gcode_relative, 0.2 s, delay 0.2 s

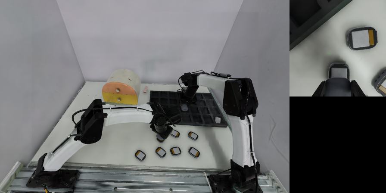R 442 -263 69, 15 3 -99, -2 100 2, 43. L 229 -97 56, 28 -20 -94, -64 -77 -3, 40. Camera -174 2 672, 75 1 -66, 2 -100 2

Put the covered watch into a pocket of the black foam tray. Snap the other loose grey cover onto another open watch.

T1 G91 G1 X0.2 Y0.6 Z-5.2 A0.0 B0.0 C0.0 S36.5
T2 G91 G1 X0.0 Y0.0 Z0.0 A0.0 B0.0 C0.0 S35.9
